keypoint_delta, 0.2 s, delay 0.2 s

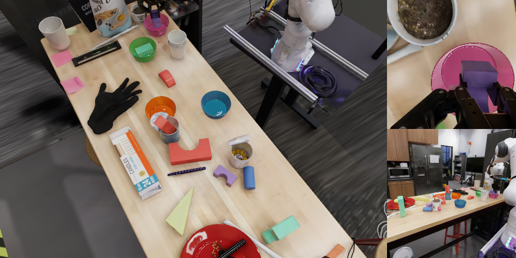R -177 901 1038, 0 100 1, 97 0 23, 30. Camera 976, 0 89 45, 100 0 0

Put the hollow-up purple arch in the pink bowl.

R498529500530500507471500493
